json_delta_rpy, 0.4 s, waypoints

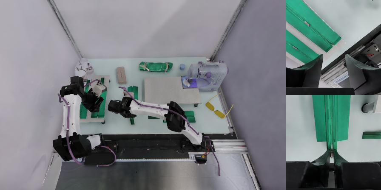R 189 114 94, 49 -5 -87, 1 -100 7, 8. L 198 324 189, 28 -27 -92, -68 -73 1, 54. Camera -183 19 958, 51 2 -86, 0 -100 -2

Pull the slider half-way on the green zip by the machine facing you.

{"right": {"position": {"x": 21.7, "y": -64.3, "z": 70.0}, "rotation": {"roll": 2.6, "pitch": -3.1, "yaw": 3.1}, "grip": 0.02}, "left": {"position": {"x": -25.6, "y": -19.3, "z": -4.9}, "rotation": {"roll": 5.5, "pitch": 6.6, "yaw": -12.6}}}
